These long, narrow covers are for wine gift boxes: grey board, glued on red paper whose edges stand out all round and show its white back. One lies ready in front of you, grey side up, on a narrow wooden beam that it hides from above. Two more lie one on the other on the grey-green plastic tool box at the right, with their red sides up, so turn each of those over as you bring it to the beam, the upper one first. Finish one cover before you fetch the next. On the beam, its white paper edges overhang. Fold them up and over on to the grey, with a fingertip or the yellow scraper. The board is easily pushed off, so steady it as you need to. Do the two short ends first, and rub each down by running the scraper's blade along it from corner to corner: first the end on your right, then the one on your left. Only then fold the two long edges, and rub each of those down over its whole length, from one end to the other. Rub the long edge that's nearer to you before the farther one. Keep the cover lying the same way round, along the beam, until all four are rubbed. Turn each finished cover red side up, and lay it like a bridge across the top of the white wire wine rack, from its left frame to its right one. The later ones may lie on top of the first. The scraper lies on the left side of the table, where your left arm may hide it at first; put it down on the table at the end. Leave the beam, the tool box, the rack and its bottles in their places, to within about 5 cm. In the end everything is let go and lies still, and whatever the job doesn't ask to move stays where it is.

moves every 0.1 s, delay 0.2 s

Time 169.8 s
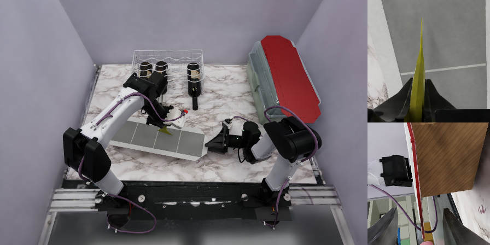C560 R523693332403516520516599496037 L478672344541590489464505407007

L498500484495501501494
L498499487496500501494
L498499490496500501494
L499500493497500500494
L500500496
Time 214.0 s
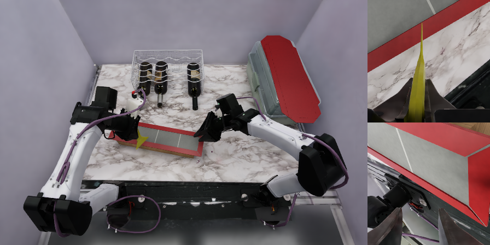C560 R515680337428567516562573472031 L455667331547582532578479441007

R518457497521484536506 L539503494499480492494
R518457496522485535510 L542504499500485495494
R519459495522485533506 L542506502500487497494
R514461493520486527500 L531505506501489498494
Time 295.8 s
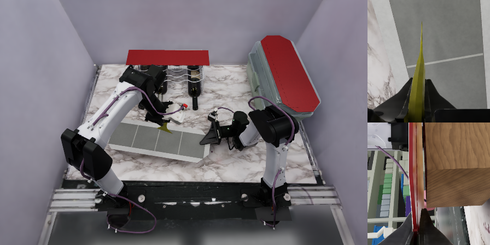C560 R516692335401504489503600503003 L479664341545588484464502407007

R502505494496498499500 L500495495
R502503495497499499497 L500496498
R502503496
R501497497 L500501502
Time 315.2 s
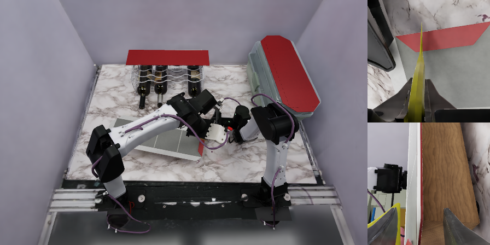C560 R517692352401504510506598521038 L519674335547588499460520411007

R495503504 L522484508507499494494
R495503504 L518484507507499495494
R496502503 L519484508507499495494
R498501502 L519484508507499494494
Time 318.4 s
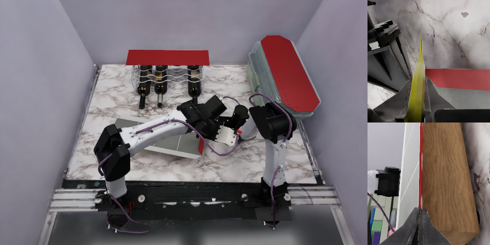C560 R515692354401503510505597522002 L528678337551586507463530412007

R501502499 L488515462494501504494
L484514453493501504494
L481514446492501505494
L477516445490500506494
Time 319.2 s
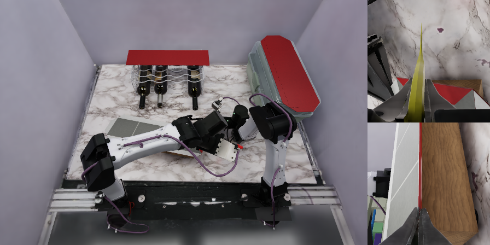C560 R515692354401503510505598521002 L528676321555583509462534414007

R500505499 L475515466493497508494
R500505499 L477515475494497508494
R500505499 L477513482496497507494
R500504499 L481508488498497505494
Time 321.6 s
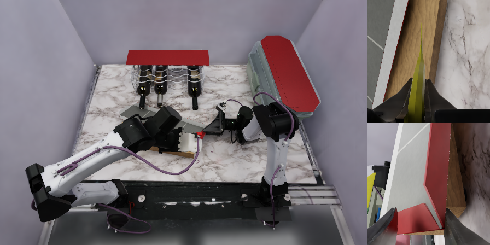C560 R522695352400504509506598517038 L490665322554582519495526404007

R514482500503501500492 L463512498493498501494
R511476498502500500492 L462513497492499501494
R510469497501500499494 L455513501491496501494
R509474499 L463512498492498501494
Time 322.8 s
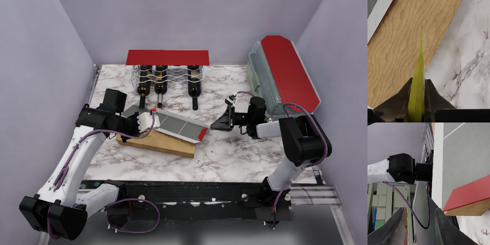C560 R528679349401511513513598516025 L453667334547584526524516404007

R493499502495507487494 L476502501494500495494
R494501501494508486494 L475502501494499494494
R492501500493509484500 L468501504493496493494
R494498501495507487500 L475503502494497494494
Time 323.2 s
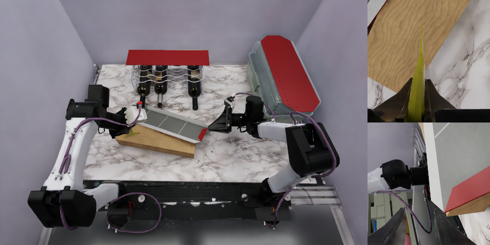C560 R526679348404523516525596508020 L441667338545585527533513406007

R494496502496507486500 L477503501494498494494
R495498502495508486500 L476502501494498493494
R493498500494508484500 L469500505494495492494
R495496500496507487500 L476502503494496493494
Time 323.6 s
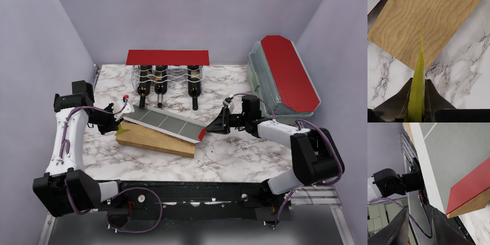C560 R523679347409536519537593501020 L430668342544585528541509409007

R496495501495507487495 L479502502494497492494
R497496501494508486495 L478501502495497492494
R495495500493509484500 L470500505494494491494
R496494500495508487500 L477502502495495492494
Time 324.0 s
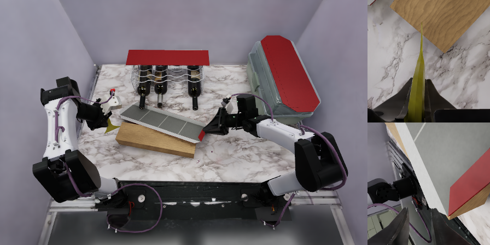C560 R521680345415548520548588494016 L419668347542586529549506413007

R496493499495509486500 L479504502494495492494
R496495499493510485500 L479505502495495491494
R495494499493510484500 L476503503495494491494
R493492498492511482494 L479507502495494491494
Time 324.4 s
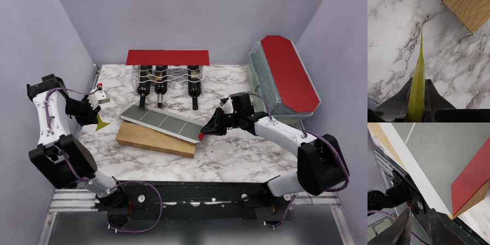C560 R518680344422559521558580486016 L407668351540586531556504417007

R494494497490513478494 L488509498495496491494
R494496495488514476495 L500506495496499492494
R494500494487515474500 L505503493497500492494
R497506493485516472500 L508501492498501493494
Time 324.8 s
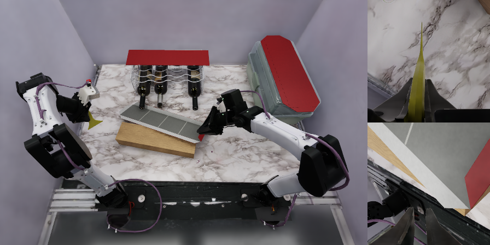C560 R513675342434571522568570479010 L398670354539586532562501421007

R499508491485517470500 L509501492498501493494
R501507491485517470500 L509501493498501493494
R502505490486517470500 L509501493498501493494
R503505490486516470500 L508501493498501493494
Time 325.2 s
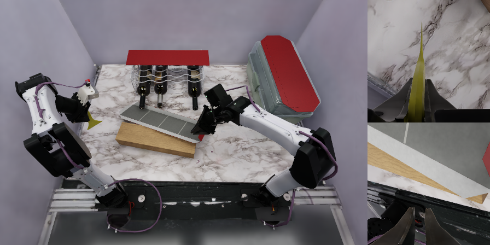C560 R507675340453586518579550464009 L398670354540586531562500421007

R503506489487516470500 L506501495499501495494
R496513492489512473490 L504501497499501497494
R490520494491510476490 L503501499
R484526499493506482495
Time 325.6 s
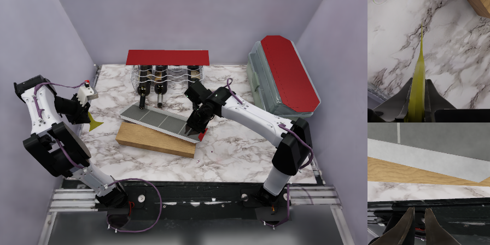C560 R501675339474596512583528451004 L400670352544585530561496421007

R481528502496503487500
R482524504498501491500
R485518505500501493500
R487513505501500494500
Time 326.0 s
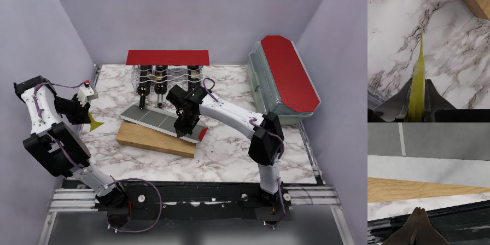C560 R492684339485599505584516448000 L400670352545584530561496421007

R495508503502501495500
R501510502501501495500
R506513501501502495500
R506514502501502495500
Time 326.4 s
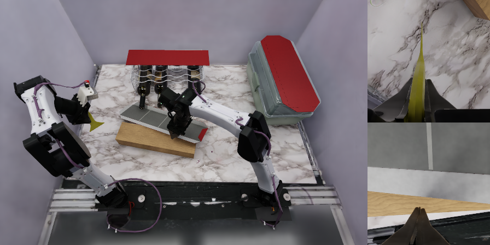C560 R487687340485599505585515449000 L400670352545584530561496421007

R507518501501502494500
R508518501501502494500
R508518501501501494500
R509518500500501493500
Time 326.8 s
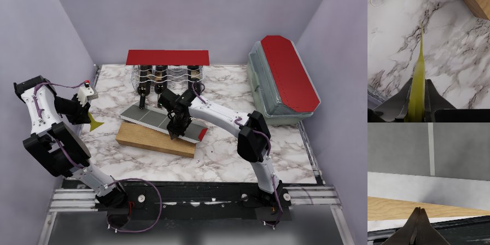C560 R487689340485599506585516449000 L400670352545584530561496421007

R510517500500501492500
R511517500500501491500
R512515499500501492500
R511512499500501492500
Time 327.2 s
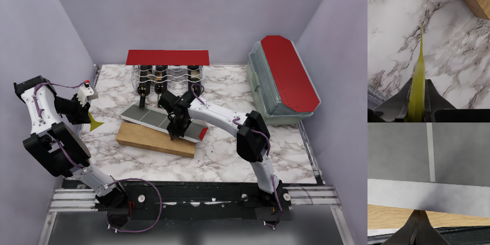C560 R487692340486599505585515449000 L400670352545584530561496421007

R511510499500501493500
R510509499500501493500
R510509499500501493500
R510509499500501493500
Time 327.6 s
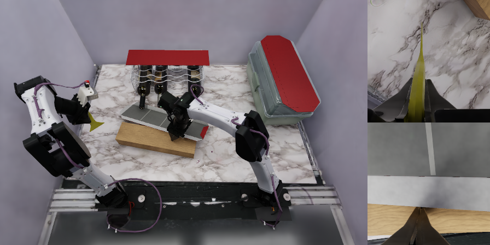C560 R487693340487599505585514449000 L400670352545584530561496421007

R510509499500501493500
R510509499500501493500
R510509499500501493500
R510508499500501494500
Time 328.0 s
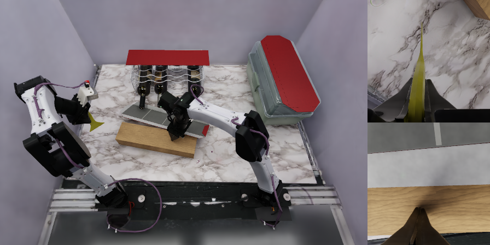C560 R487693340487599505585514449000 L400670352545584530561496421007

R509508500501501494500
R509508500500501495500
R509508500500500495500
R509508500500500495500
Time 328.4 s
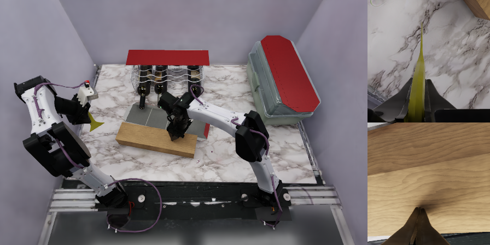C560 R487693340487599506585514448000 L400670352545584530561496421007

R509508500500500495500
R509508500500500495500
R509508500500500495500
R509508500500500495500
R509508500500500495500
R509508500500500495500
R509498500500500495500
R509488500500500495500
R509480500500500495500
R506473500500500497500
R504463502501497501514
R505457504503494503505
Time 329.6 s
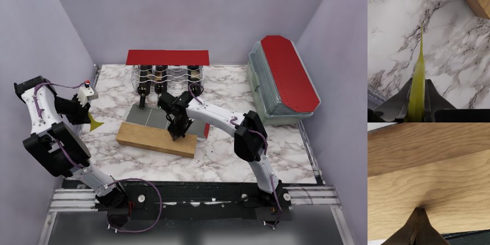C560 R490691340494600506585508448000 L400671352545584530561496421007

R511464508505487505505
R517472513507482506500
R521478517509477507505
R522476522512475510505
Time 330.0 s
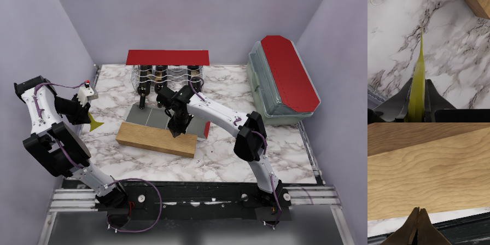C560 R491686341494600507589509456001 L400671352545584530561496421007

R519473526515473514506
R516472527516471515505
R513473527516470516506
R510474528516470517500
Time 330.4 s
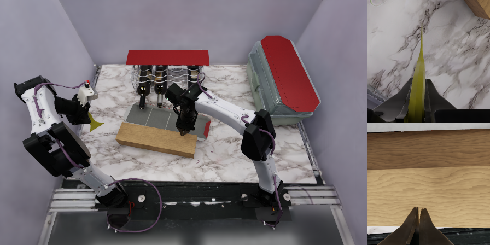C560 R500686346491599511596512476004 L400671352545584530561496421007

R510476527516469517500
R510475526516469517500
R509473526517468517500
R508472526517468518500
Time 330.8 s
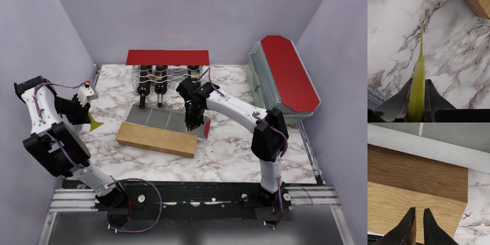C560 R507686352481597515598519502008 L400671352545584530561496421007

R509472526518468518506 L501501504499497498494
R509473526518468518506 L502501509498495497494
R509473526518468517506 L504504519497490495494
R508472526519468518500 L506505530496486493494
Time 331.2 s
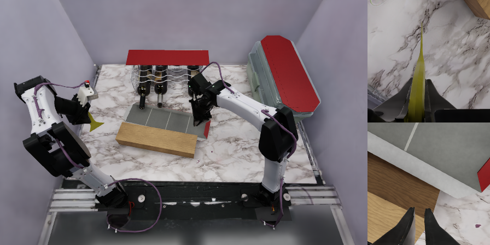C560 R513686358469594517593525528013 L400671352545584530562494422007

R508472525519467518500 L508503542496482492494
R509472524519467518500 L509500549496479491494
R509470524520467518505 L510499552496477490494
R509471523520467518505 L511499552496475488494
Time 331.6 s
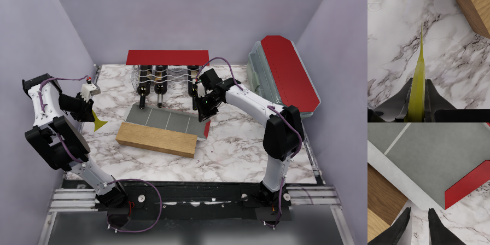C560 R519686364458590515580529552014 L402675359546584528571484432007

R509472523520467517506 L513499552496475487494
R508473523519467517500 L513498552497475487494
R508474523519467517500 L514498552497475487494
R508476524518466517500 L514497552497475487494
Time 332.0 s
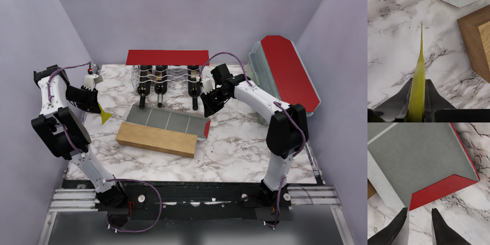C560 R526685369447584513562528573021 L405678372546583530583471452007

R508482522517468516500 L513501546498478488494
R508485519515469515500 L512505541499482490494
R504495513513474514505 L511513529501487492494
R499501509511479514505 L509517523504492495494
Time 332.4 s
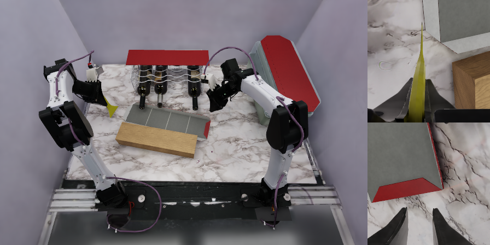C560 R532685376439579507539522589021 L408682383546582534588461473007

R495499505509486513500 L507512517505496497494
R493501503507490512500 L506511513505498497494
R492502504506494511500 L504505514507500498494
R492503506505495510500 L504506512506501499494
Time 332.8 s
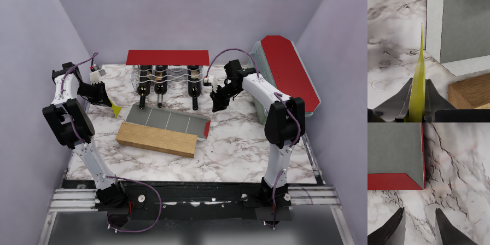C560 R533689377436577501525519595025 L409689385546581535589458481007

R493502507505497510500 L505505510506501498494
R493500507505497510500 L505503510506501498494
R493497506505497510500 L505502510505501498494
R493495507505497510500 L506500510505501498494
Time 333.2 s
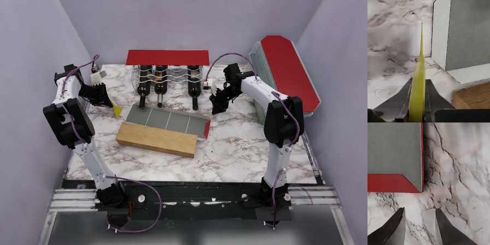C560 R533694377436577500523519595025 L409693386546581536589458481007

R492495507505498510500 L506500510506501498494
R493497506504498510500 L506502509505502498494
R493496505504498510500 L506501508505502498494
R493493506504498510500 L505497509505502499494
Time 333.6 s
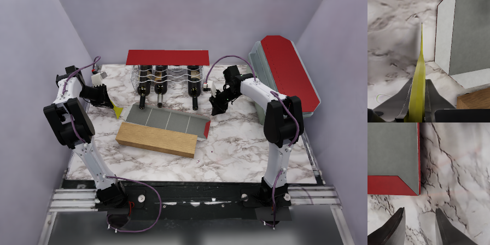C560 R533696377436577501523518596025 L410694386546581537589458481007

R493490506504498510500 L505497508504502499494
R493488506504498510500 L505497507504502499494
R493488505503498510500 L505497507504501499494
R493488505503498510500 L504497506504501499494
